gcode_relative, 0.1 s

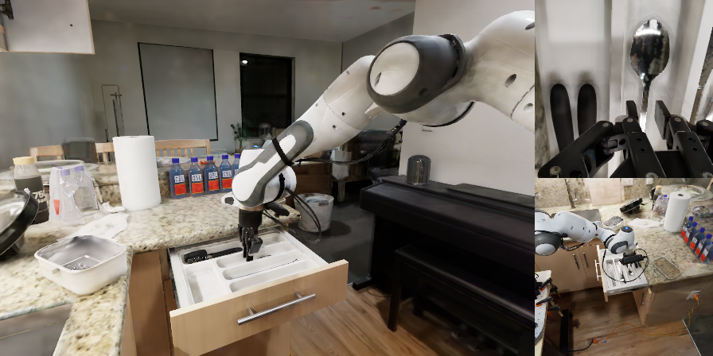R 722 169 -80, 7 6 -100, -100 0 -7, 20. Camera 30 451 344, 87 -44 -22, -46 -89 -2

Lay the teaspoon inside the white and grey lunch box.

G91 G1 X2.0 Y1.3 Z-6.3 A0.0 B0.0 C0.0 S20.0
